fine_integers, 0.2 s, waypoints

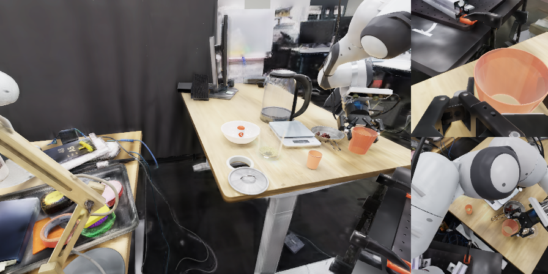R 301 -301 52, -46 77 -43, 86 51 -1, 76. Camera 216 540 411, 65 -59 -48, -67 -74 -1
30063,-30113,5186,-10355,-18049,-6407,7621

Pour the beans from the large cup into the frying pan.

30446,-30714,7575,-10334,-18153,-6488,8852
